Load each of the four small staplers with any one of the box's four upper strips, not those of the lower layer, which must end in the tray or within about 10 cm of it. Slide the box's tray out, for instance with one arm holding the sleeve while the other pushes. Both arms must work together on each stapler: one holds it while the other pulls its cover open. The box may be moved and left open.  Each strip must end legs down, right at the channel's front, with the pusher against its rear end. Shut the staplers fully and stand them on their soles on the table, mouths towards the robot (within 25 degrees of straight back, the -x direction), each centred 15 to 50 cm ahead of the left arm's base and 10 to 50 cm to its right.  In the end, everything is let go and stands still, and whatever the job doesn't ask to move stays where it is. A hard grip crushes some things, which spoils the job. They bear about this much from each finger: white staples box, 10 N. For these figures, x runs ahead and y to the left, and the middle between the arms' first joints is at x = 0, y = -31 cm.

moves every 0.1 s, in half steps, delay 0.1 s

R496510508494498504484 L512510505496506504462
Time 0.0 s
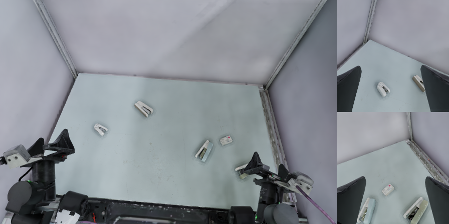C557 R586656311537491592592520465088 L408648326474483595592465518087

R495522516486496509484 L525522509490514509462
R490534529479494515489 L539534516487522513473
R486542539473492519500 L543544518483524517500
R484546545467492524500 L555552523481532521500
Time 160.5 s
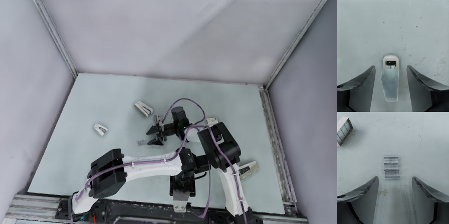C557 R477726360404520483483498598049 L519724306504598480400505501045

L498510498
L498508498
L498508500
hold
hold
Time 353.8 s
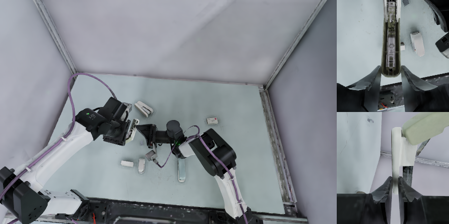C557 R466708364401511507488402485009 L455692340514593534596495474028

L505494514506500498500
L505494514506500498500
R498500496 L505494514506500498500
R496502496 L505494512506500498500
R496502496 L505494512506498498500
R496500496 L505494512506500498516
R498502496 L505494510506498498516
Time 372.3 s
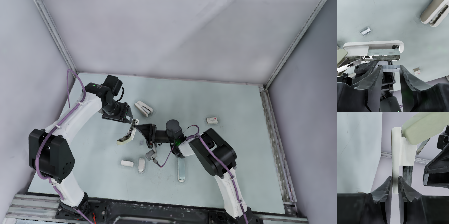C557 R465708364401511506488402486009 L459698367514597519522478595024

L496516492494502508490
L494510494496500504490
L496504494
L498498494
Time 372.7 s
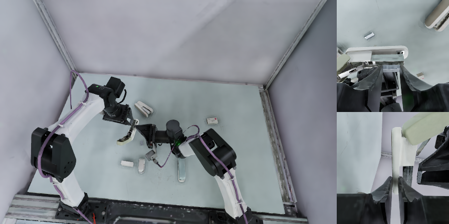C557 R465708364401511507488402486009 L459701367510598518524480595024

L498498494
L500496496
L500496496
L500496498
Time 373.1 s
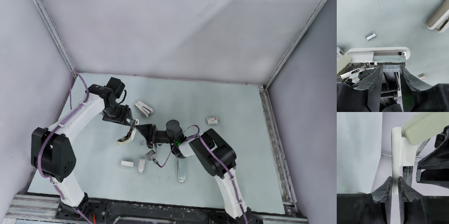C557 R465708364401511507488402486009 L459701366510598517524481595024

L500496500
L500494500
L500494500
L500494500
L502494500
L504500502502500502490
L506504504502498506490
L508506506502498508490
L508508506502498508490
L506508508
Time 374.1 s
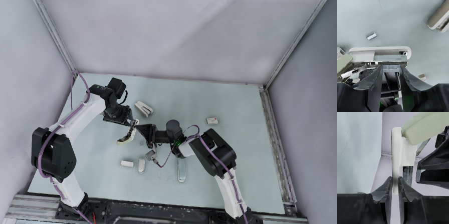C557 R465708364401511507488402486009 L459701366509598517524482595024

L502510508500498504490
L502512508
L502512508
L502512508
L502512508
L502512508
L502512508
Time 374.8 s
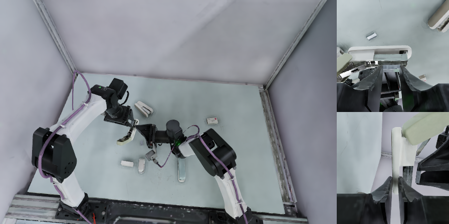C557 R465708364401511507488402486009 L460702366508598517524482595024

L500508508
L500502508
L500496508
L502494506
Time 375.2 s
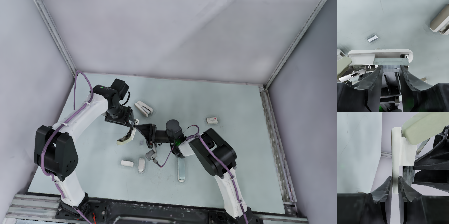C557 R465708364401511507488402486009 L460704366506599516524483596024

L502494506
L502494504
L502494504
L502496502
L500496502
L500496502
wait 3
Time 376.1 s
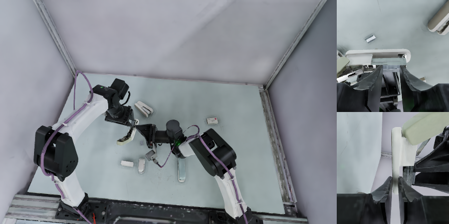C557 R465708364401511507488402486009 L460703367506598517524482595024

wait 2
L502500498
L504500498
L506500498
L508500496
L508502498
L506502500
L502504500
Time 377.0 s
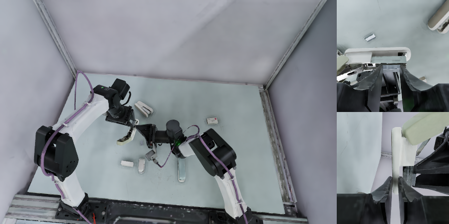C557 R465708364401511507488402486009 L461703366507598517524482595024

L502504502
L502506502
L500508502
L500510502
L500510500
L500512498
L498512498
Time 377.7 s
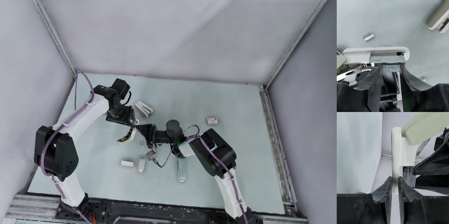C557 R465708364401511507488402486009 L461703367507598518524481595024

L498512496
L498512496
L498512496
L498512494
L498512494
L498512494
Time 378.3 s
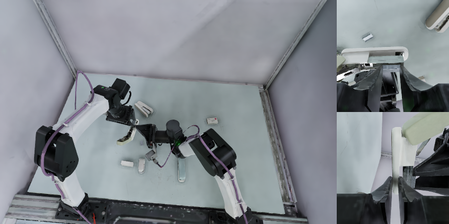C557 R465708364401511507488402486009 L461703367507598518524481595024

L498508496
L500504498
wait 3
L498498496
L496494492496500500490
L498488492
L498482494498502500490
L496482496
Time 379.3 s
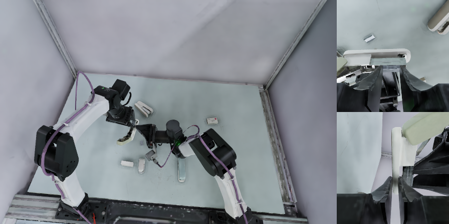C557 R465708364401511506488402486009 L461704367507598517524482595024

L494480502
L496478504
L498478504
L498478506
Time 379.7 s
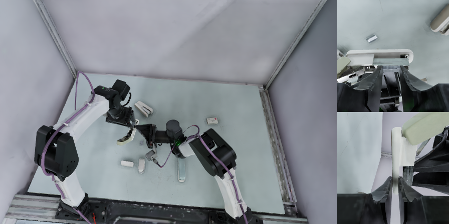C557 R465708364401511506488402486009 L461704366506599516524483596024

L498478506
L498478506
L498478506
L498482506
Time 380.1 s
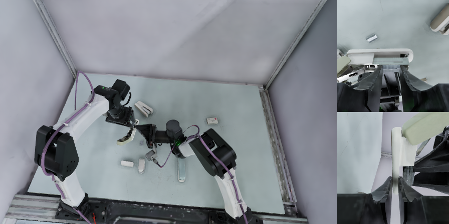C557 R465708364401511506488402486009 L461703366506599516524483596024

L498488502
L496494500
L498498498
hold
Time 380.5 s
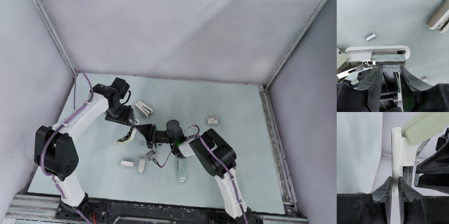C557 R465708364401511506488402486009 L460702367506598517525482595024

hold
hold
L500502502500500496490
L498504502498502494490
L498506502
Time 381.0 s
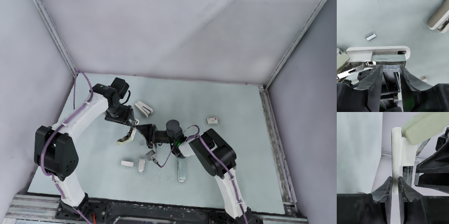C557 R465708364401511506488402486009 L460702367507598516525483595024

L498510502498500498490
L502512500
L504512498
L504514498
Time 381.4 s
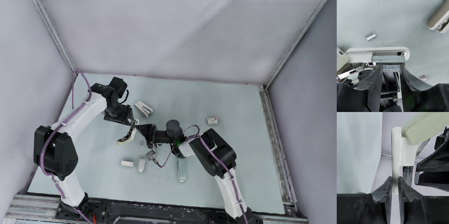C557 R465708364401511507488402486009 L460702367508598516525483595024

L504514498
L504512498
L504512498
L504512498
L502512500
L502512498
L502510498
L502508498
L502504500
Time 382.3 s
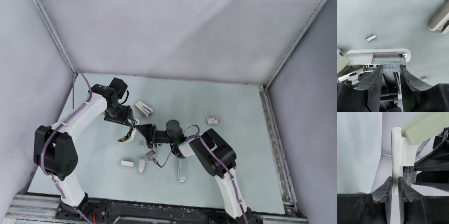C557 R465708364401511507488402486009 L460703367508598516525483595024

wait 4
L502500500
L504500500
L508500500
L510498499
L510498499
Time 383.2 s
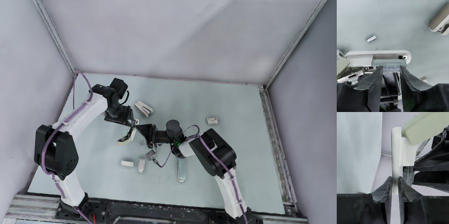C557 R465708364401511507488402486009 L460704367508599515525483595024

L508496500
L506498502
L506500502
L506502502
L504502502
L504504502
L504506502
L504506502
L504506502
L504506502
L504504502
L504504502
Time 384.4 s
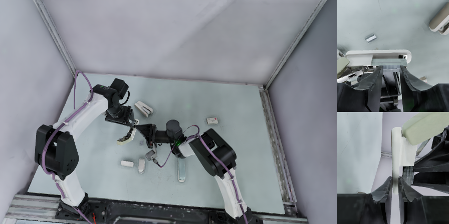C557 R465708364401511507488402486009 L460704367508599515524483596024

L504504500
L502504500
hold
R498498498
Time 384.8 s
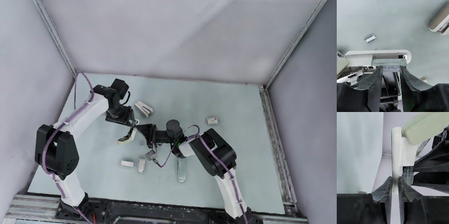C557 R466709364401512507488402487009 L460704367508598516525483595024

R500496498
R498496498
R498498498
R500496498
R500496498 L500496496
R500496498 L498492492496500500490
L498486492
R498498498 L498482494498502500490
R500498498 L496480496
L494480500500500500490
L494480500
L494480500
L494482500
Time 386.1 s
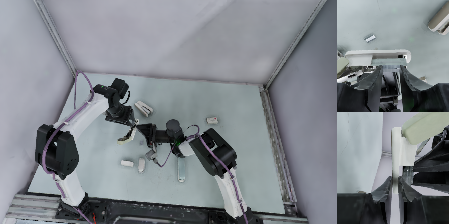C557 R466709364401511507488402486009 L461704367508598516524483595024

L494482500
L494482500
L494482500
L494484500
R500506498 L494490500
R500508498 L496494500
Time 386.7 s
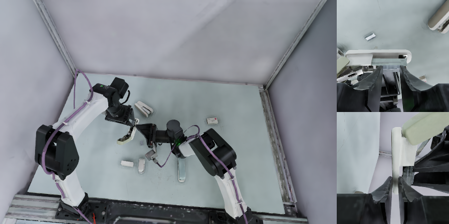C557 R465707364401510507489402484009 L461703367508599515524483596024

R500510498 L496496500
R500510498 L498496500
R500510500 L498496502
R500510500 L498496502
R500510500 L498496502
R500510500 L498496502
R500508500 L498496502
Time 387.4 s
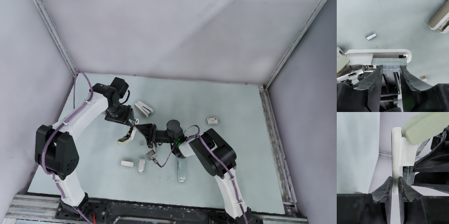C557 R465707364401510506489402485009 L460702367508599515525484596024

R502508502 L500496502
R502504502 L500496502
L500496502
L500496502
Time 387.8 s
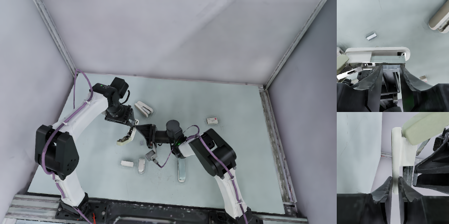C557 R465708363401511506488402486009 L460702367508599515525484596024

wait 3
L496500500
L494504500502500498490
L494506500
L496508498
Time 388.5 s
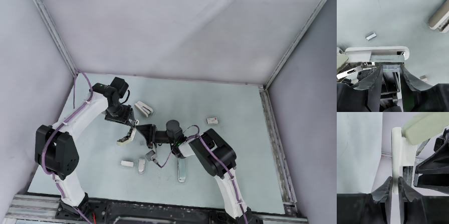C557 R465708363401511506488402486009 L460702367508599515525483595024

L498510496
L500512494
L500510492
L500508494
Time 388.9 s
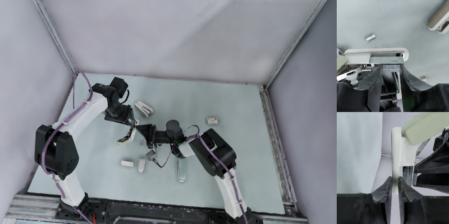C557 R465708363401511506488402486009 L460703367508599515525483595024

L500506494
L500506494
L500506494
L500504494
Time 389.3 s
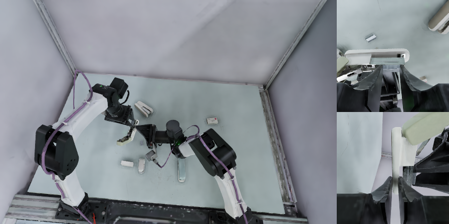C557 R465709363401511506488402486009 L460703367508599515525483595024

hold
hold
hold
hold
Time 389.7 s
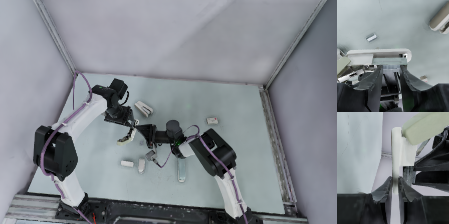C557 R465709363401511506488402486009 L460703366509598516525483595024

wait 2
L502502500
L504502502
L506502502
L510502499
L510502501
L508502502
L508504502
L508506504
L508508504
L506510504
L504510504
L504512502
L504512500
L504512500
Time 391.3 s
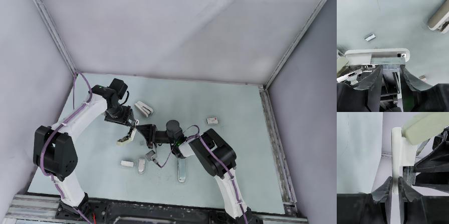C557 R465709363401511506488402486009 L460703367509598517525482595024

L504512500
L504512500
L504510500
L502512498
L502510498
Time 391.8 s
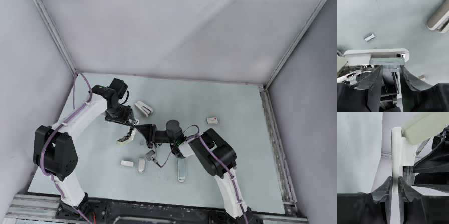C557 R465709363401511506488402486009 L460703367509598517524481595024

L502510498
L502508500
L502506498
L500504500
